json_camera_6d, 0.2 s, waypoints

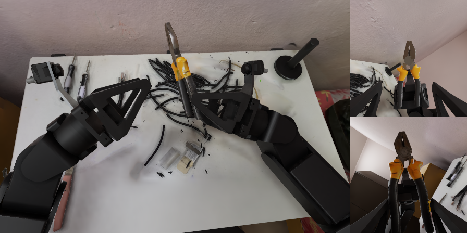R 30 -29 343, -92 -31 -25, -22 -12 97, 59. L -57 -48 315, 77 -63 12, 30 19 -93, 74. Camera 459, 10 -35 -93
{"right": {"position": [0.030, -0.029, 0.343], "rotation": [0.327, -0.944, -0.038, -0.222, -0.116, 0.968], "gripper": 0.059}, "left": {"position": [-0.057, -0.048, 0.315], "rotation": [-0.567, -0.752, -0.338, 0.300, 0.193, -0.934], "gripper": 0.074}}

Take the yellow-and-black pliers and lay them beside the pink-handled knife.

{"right": {"position": [0.030, -0.029, 0.343], "rotation": [0.325, -0.945, -0.041, -0.223, -0.119, 0.967], "gripper": 0.019}, "left": {"position": [-0.048, -0.060, 0.309], "rotation": [-0.571, -0.740, -0.356, 0.298, 0.217, -0.930], "gripper": 0.075}}
